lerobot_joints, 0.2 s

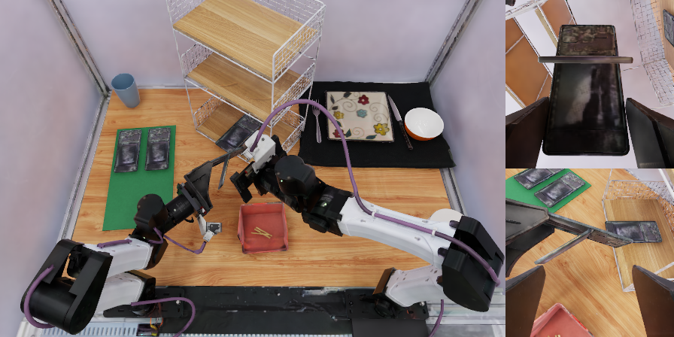R joints 57 78 53 10 12 -4, 273 39 243, 70 67 -25, 71 -69 13, 87. L joints -20 70 5 62 29 113, 292 143 182, 66 -75 -5, 24 28 -93, 75. Camera -162 5 971, 51 2 -86, 1 -100 -2
{"right_j1.pos": 57.1, "right_j2.pos": 78.0, "right_j3.pos": 53.5, "right_j4.pos": 9.9, "right_j5.pos": 12.4, "right_j6.pos": -3.7, "right_grip.pos": 100, "left_j1.pos": -19.7, "left_j2.pos": 69.8, "left_j3.pos": 5.5, "left_j4.pos": 61.6, "left_j5.pos": 28.6, "left_j6.pos": 113.3, "left_grip.pos": 86}

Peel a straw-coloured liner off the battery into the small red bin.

{"right_j1.pos": 55.8, "right_j2.pos": 81.8, "right_j3.pos": 55.8, "right_j4.pos": 8.2, "right_j5.pos": 10.2, "right_j6.pos": 1.8, "right_grip.pos": 100, "left_j1.pos": -20.7, "left_j2.pos": 69.9, "left_j3.pos": 3.7, "left_j4.pos": 64.8, "left_j5.pos": 27.5, "left_j6.pos": 116.2, "left_grip.pos": 40}
